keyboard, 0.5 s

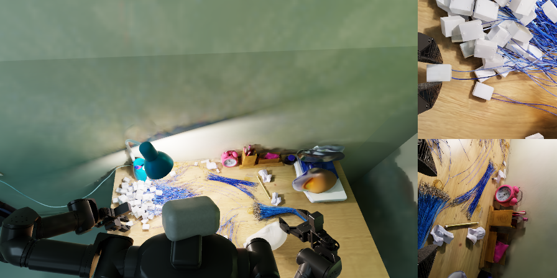R 401 1167 371, -33 58 74, 92 2 39, 92. L -380 1341 358, 32 94 12, 36 0 -93, 24. Camera 1388, 2 83 56, 100 -3 0

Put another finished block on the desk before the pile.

L> a5 r1 s9 e20 x24
